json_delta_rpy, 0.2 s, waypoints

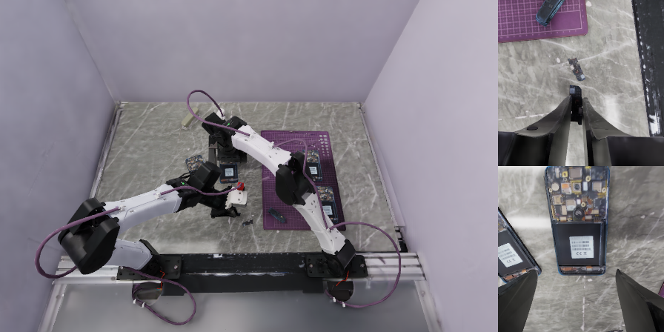R 374 60 69, 33 3 -94, 3 -100 -2, 85. L 160 30 93, -11 -78 -61, -99 13 1, 14. Camera -181 10 954, 52 -3 -85, -1 -100 3

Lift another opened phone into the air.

{"right": {"position": {"x": 4.2, "y": -1.3, "z": -30.2}, "rotation": {"roll": -2.1, "pitch": 3.2, "yaw": 1.5}, "grip": 1.00}, "left": {"position": {"x": 0.2, "y": -0.1, "z": 0.2}, "rotation": {"roll": 0.0, "pitch": 0.0, "yaw": -0.1}, "grip": 0.00}}
